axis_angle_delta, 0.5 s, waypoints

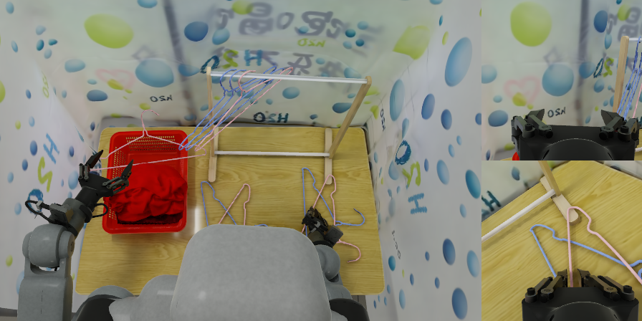R 392 -256 15, 70 -4 -71, -39 -86 -34, 18. L 409 321 367, 92 -27 -29, -27 -96 3, 89. Camera 12 -29 1352, 38 2 -93, 5 -100 0

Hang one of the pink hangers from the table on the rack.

right position: 0.3 0.0 -0.1; rotation: 1.00 -0.06 0.05 0.5; gripper: 0.0
